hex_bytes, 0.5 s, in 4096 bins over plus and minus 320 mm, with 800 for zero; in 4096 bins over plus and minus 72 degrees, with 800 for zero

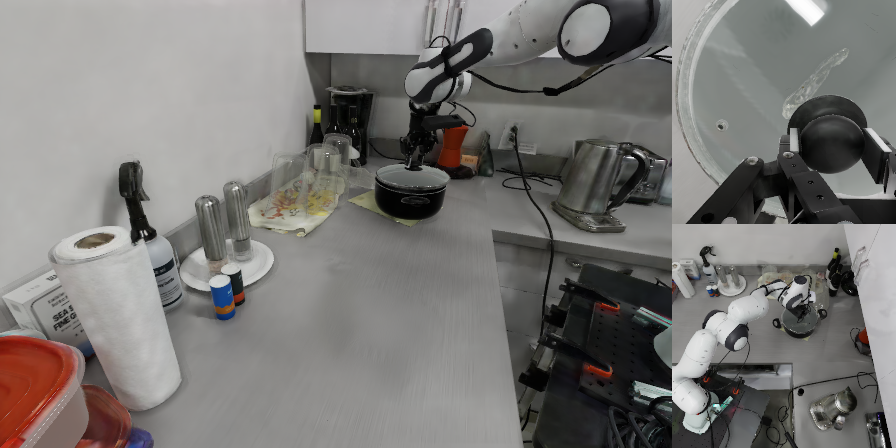R 267 332 1051, -3 100 7, -90 1 -44, 46. Camera 501, 1 47 88, 100 -2 0

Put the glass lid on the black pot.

7FF7FF7FC800800800EE6
